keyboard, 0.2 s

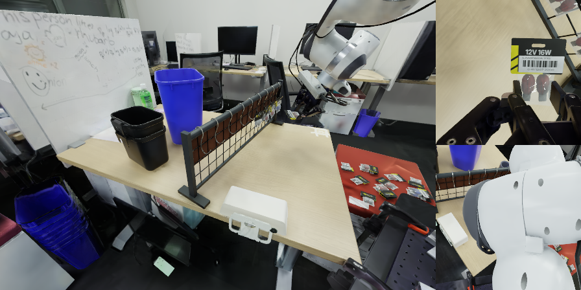R 360 316 747, -33 89 33, -24 -41 88, 37. Camera 460, -1 54 84, 100 1 0

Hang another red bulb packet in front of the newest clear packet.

> a26 r6 s15 k3 e10 j7 x11
